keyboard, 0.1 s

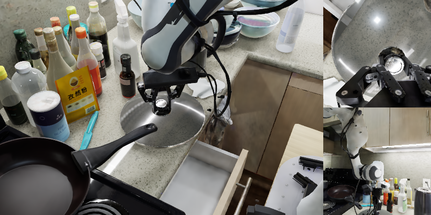R 0 603 662, 2 100 -2, -98 2 -20, 41. Camera 669, 0 68 74, 100 0 0

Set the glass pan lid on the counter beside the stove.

> a7 f1 s7 x40
